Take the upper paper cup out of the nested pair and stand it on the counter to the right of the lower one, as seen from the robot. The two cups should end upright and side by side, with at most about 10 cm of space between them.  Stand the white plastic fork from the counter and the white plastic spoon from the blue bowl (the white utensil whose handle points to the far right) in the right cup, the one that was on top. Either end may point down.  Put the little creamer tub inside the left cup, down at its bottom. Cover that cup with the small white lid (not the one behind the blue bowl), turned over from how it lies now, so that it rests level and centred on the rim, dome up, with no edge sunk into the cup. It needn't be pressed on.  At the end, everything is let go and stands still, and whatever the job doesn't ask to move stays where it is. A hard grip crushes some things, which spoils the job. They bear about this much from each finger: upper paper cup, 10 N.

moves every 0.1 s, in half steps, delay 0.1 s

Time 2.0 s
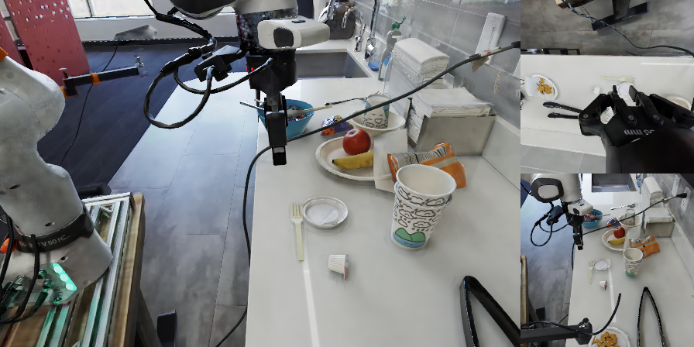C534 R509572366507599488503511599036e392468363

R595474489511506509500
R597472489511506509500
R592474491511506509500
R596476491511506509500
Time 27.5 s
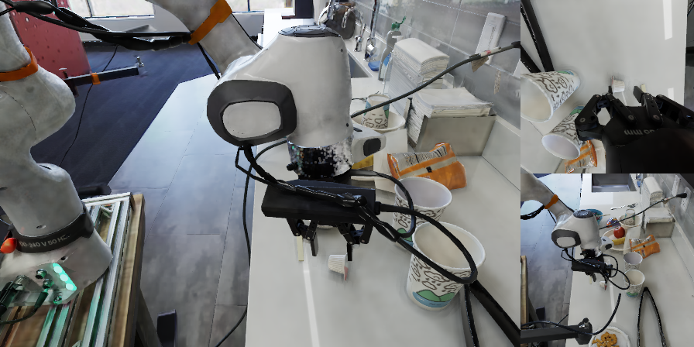C534 R527607342516599494408517535055e425472359

R512512493
R512510495
R512510495
R512510495
R512510495
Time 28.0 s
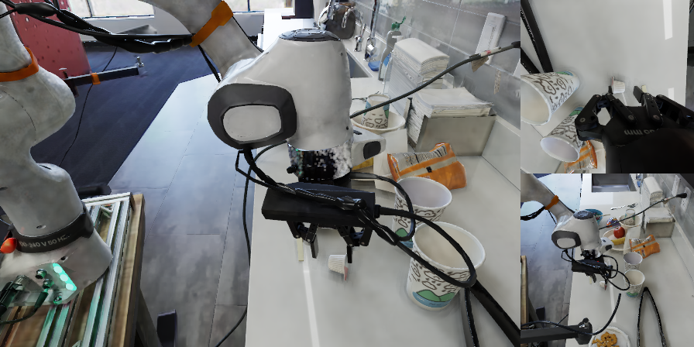C534 R527607341516599494408517535055e426472359

R512508495
R510504495
R506502498
hold
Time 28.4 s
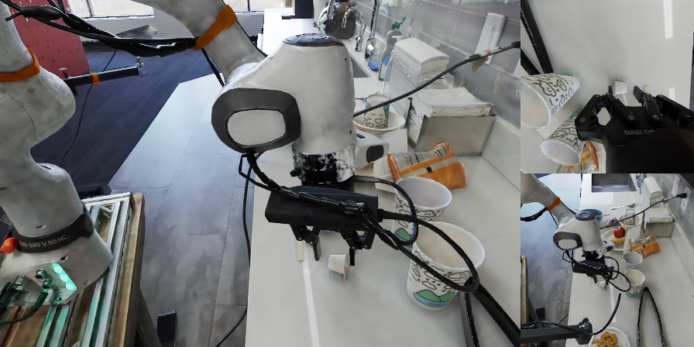C534 R528609341516599494408517536055e427473358

hold
hold
hold
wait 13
R498498500500502500460
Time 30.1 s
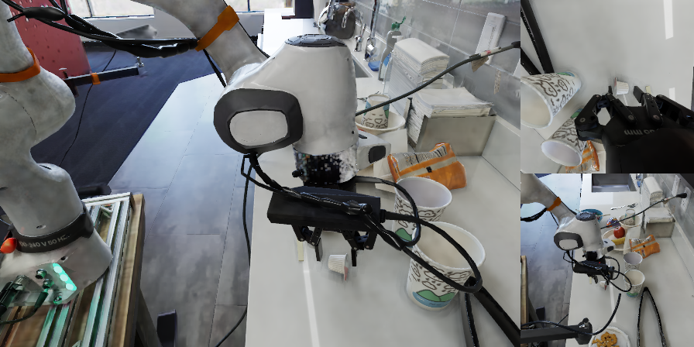C534 R529609341516599494408517536055e428473358

R496498500500502500460
R496500500500502500460
R496500500500500500460
R498500500500500500466
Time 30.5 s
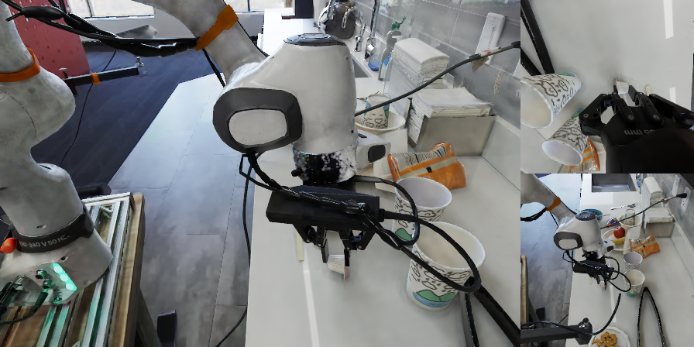C534 R529608341516599494408517536030e428473358

R500502500500500500474
R500502500500500500474
R502500500500500500474
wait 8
R504466500502514502490
R506432502502528504490
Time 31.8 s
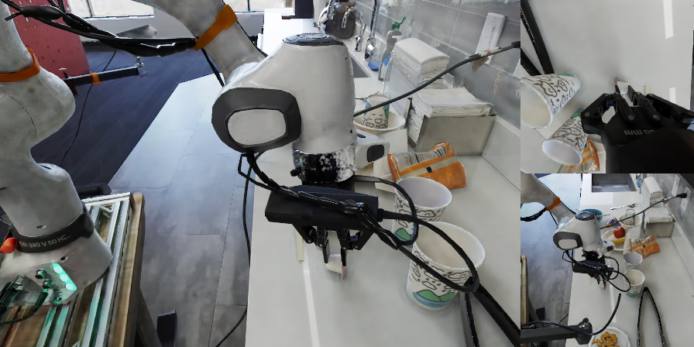C534 R528608341516599494409517537026e427473358

R510400503504540506490
R513378507507546508490
R519380511507548508490
R523388512509548507490
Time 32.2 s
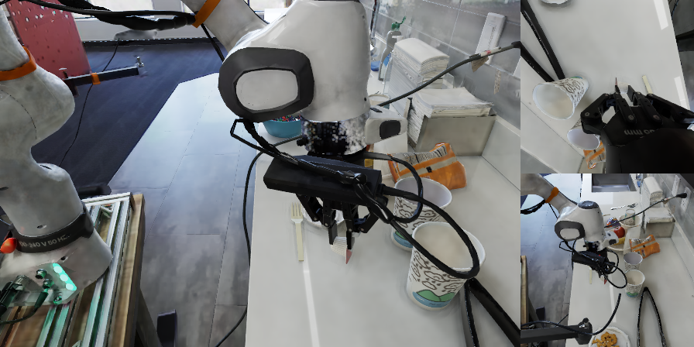C534 R530596341513599493417515554026e422471359

R531404518509546507490
R538418521509546509490
R548430527511546509490
R556438532511546509490
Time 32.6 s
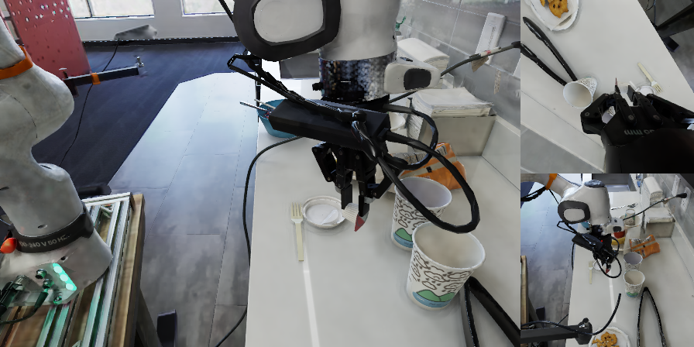C534 R534579343509599492434512575026e419470361

R573454539513546509490
R586470546513546509490
R598494551515544509490
R602512553515540509490
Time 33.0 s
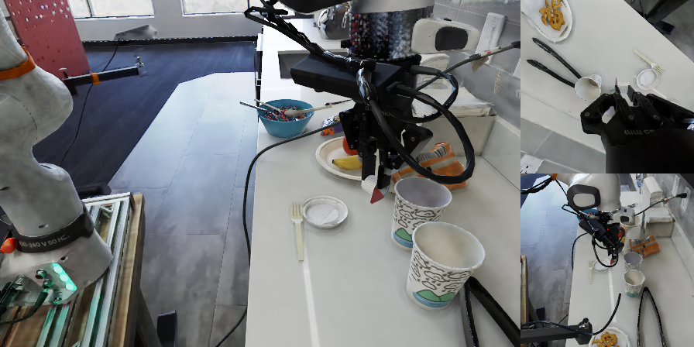C534 R543570346506600493454509588026e424472361

R598522551515534509490
R573522541513522509490
R563522538511518509490
R555518534511514507490
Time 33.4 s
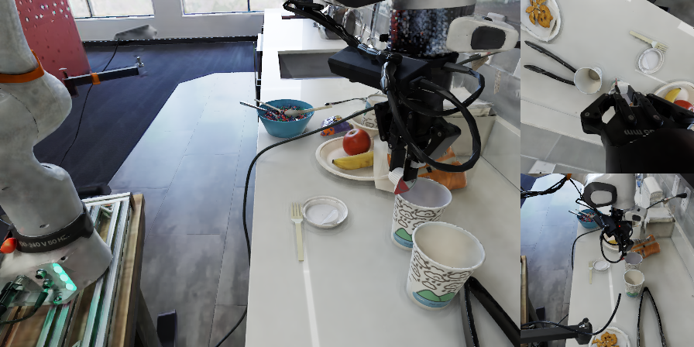C534 R553572350504600494466507594026e434476360

R551514534511514507490
R547514535512512505490
R540514533512510505490
R536514531510508505490
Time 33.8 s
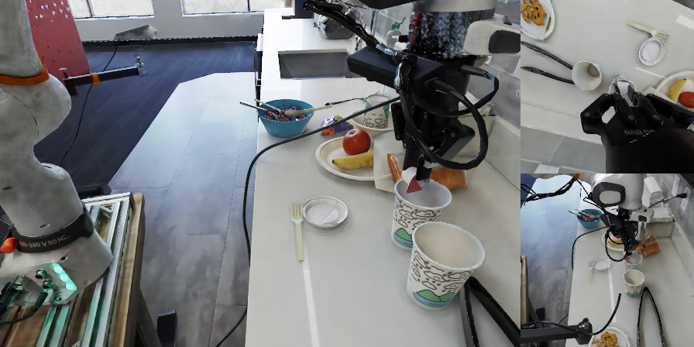C534 R558573352502600495472506596026e439479360

R532514530510508505490
R530514530510506505490
R528514530510506505490
R524512528510506505490
